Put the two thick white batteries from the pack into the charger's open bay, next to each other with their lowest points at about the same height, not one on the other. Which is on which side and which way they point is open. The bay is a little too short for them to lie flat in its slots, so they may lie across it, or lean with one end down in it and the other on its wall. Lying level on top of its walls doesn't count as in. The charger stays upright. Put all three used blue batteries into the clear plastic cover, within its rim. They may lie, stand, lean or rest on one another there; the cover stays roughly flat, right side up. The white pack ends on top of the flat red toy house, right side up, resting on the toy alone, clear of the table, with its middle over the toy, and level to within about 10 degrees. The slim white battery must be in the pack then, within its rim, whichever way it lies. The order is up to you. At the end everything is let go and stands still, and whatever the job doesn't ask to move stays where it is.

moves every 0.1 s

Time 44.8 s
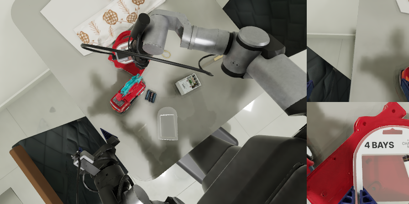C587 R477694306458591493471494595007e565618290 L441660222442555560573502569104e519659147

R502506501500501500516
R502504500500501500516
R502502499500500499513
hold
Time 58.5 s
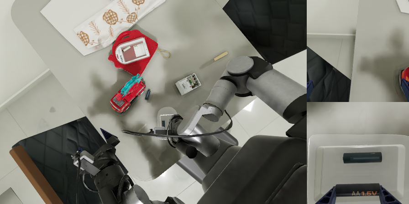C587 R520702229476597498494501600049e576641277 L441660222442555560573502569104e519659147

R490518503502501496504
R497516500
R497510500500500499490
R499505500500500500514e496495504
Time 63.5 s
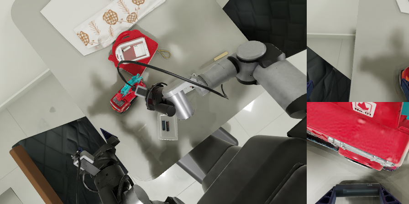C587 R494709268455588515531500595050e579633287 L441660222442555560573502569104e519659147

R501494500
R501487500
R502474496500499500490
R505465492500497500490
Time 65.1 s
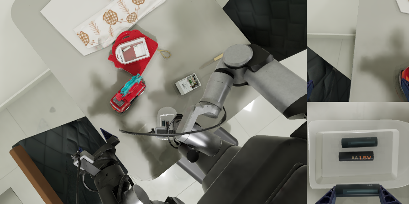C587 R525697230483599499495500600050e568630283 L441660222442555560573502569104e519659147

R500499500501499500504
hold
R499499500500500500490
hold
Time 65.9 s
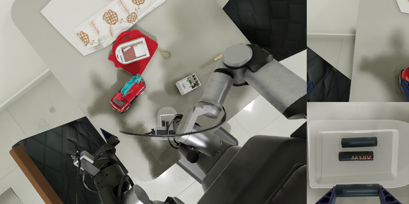C587 R525697230483598499495500600050e567630283 L441660222442555560573502569104e519659147

R498509500500500500504
R498517499
R498522499500500500490e499500499
R499521500e498499500
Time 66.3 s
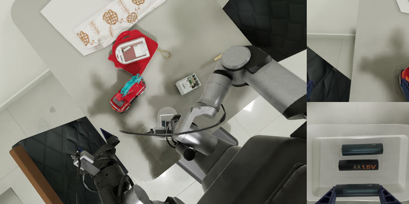C587 R524704229482598499495500600050e567630283 L441660222442555560573502569104e519659147

R498517503501500500504
R499511502
R501507500500500499490
R501504499500500499514
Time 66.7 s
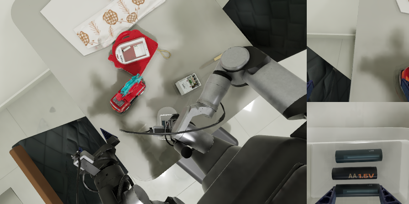C587 R523707230482598499495500600050e567631282 L441660222442555560573502569104e519659147

R501502499500500500512
R502501499500500500507
hold
hold
hold
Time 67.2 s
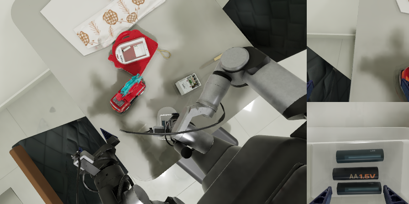C587 R523708229482598499495500600061e567631282 L441660222442555560573502569104e519659147

hold
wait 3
R500493500
R500486500
R497468500
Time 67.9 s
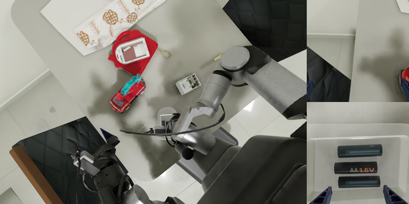C587 R524704230483599500495499600061e566629283 L441660222442555560573502569104e519659147

R497454500
R495452499
R496457499e483468509
R497469500e485468509
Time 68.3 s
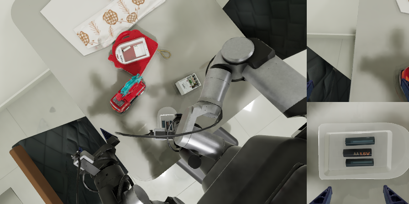C587 R524687229483599499495500600061e561621285 L441660222442555560573502569104e519659147

R496480501
R499491500
R498496500e498493502
Re498494502
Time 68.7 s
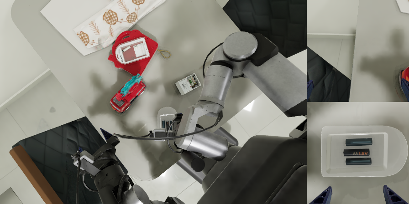C587 R524683230483598499495500600061e559616287 L441660222442555560573502569104e519659147

hold
hold
hold
hold
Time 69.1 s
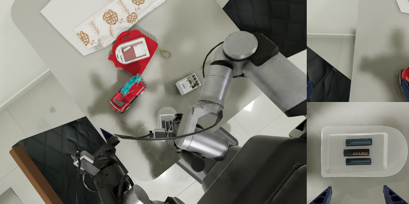C587 R523683230483598500495500600061e559615287 L441660222442555560573502569104e519659147

hold
hold
hold
hold
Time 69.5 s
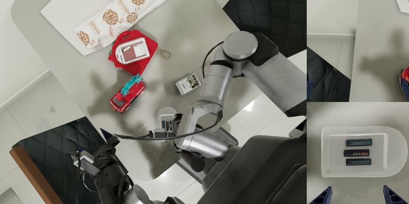C587 R523683230482598499495500600061e559615287 L441660222442555560573502569104e519659147

hold
hold
hold
hold
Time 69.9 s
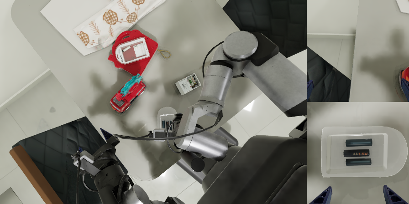C587 R523683230482598499495500600061e559615287 L441660222442555560573502569104e519659147

done
